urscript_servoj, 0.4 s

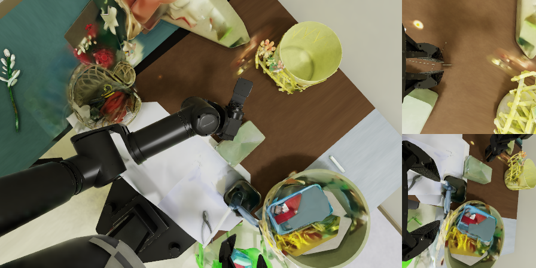R joints 37 -9 -2 -160 -5 82 8, 266 -210 197, 56 14 -82, 20 -98 -3, 92. L joints -27 0 -14 -62 62 41 61, 517 140 32, 31 15 -94, 46 -89 1, 18. Camera 341 99 840, 4 5 -100, 77 -64 0
servoj([0.6470, -0.1629, -0.0358, -2.7949, -0.0949, 1.4273, 0.1356]) # right
rq_move(0) # right
servoj([-0.4776, 0.0001, -0.2417, -1.0799, 1.0834, 0.7235, 1.0699]) # left
rq_move(204) # left

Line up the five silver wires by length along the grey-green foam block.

servoj([-0.5277, 0.0625, -0.3653, -0.9964, 1.1890, 0.6399, 1.0489]) # left
rq_move(201) # left
